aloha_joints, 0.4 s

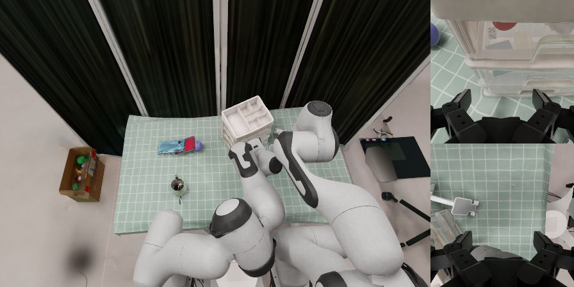R joints 1 -41 -1 -153 -1 113 45, 337 -250 311, 2 0 -100, -100 -1 -2, 85. L joints 74 -46 -120 -131 3 164 -131, 481 -86 81, 58 28 -76, 43 -90 -1, 85. Camera -114 50 1233, 49 1 -87, -2 -100 -2
[1.294, -0.810, -2.088, -2.285, 0.049, 2.860, -2.280, 1.00, 0.017, -0.711, -0.012, -2.666, -0.011, 1.975, 0.788, 1.00]

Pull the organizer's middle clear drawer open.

[1.327, -0.814, -2.096, -2.273, 0.053, 2.871, -2.267, 1.00, 0.017, -0.711, -0.012, -2.666, -0.011, 1.975, 0.788, 1.00]
